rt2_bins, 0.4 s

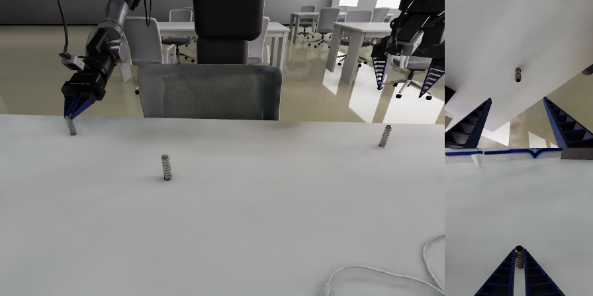R 269 -437 55, 93 -8 -36, -9 -100 -1, 15. L 350 379 159, -6 6 -100, -74 -67 0, 80. Camera 902 -6 330, -86 -1 -51, -2 100 0

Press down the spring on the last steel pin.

0 124 128 114 128 128 128 255 128 128 128 128 128 128 57
